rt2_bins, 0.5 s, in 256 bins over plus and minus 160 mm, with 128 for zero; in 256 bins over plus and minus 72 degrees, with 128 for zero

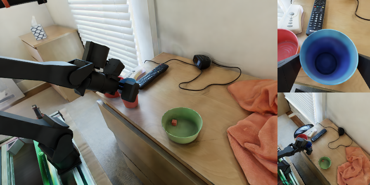R 275 94 82, 68 23 -69, 33 -94 1, 85. Camera 100 -363 430, 34 71 -61, 82 -54 -17

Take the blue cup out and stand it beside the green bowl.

0 129 127 140 128 129 128 35
